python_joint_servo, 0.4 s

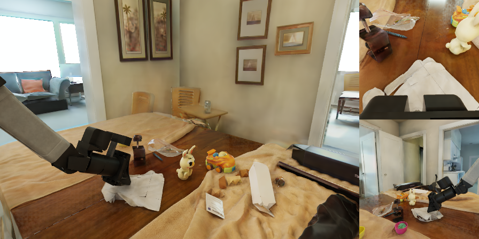R joints 15 94 37 24 0 -1, 391 106 32, 81 22 -54, 27 -96 2, 0. Camera 126 -466 437, 63 72 -29, 76 -65 0
arm.servo_j([0.270, 1.637, 0.653, 0.414, 0.007, -0.012])
arm.gripper.move(0.000)

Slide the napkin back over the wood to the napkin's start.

arm.servo_j([0.299, 1.719, 0.725, 0.416, 0.022, 0.006])
